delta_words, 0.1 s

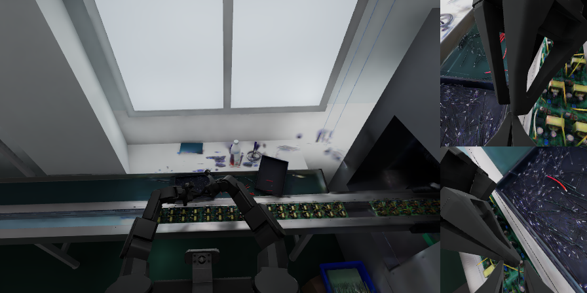R -106 1034 652, -76 64 5, 43 46 78, 17. L -128 1050 650, 84 47 26, 27 6 -96, 0. Camera 1141, -1 72 70, 100 2 0

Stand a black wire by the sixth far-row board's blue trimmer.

R right 2 down 2 away 1 tipright 1 open 1 L tipaway 0
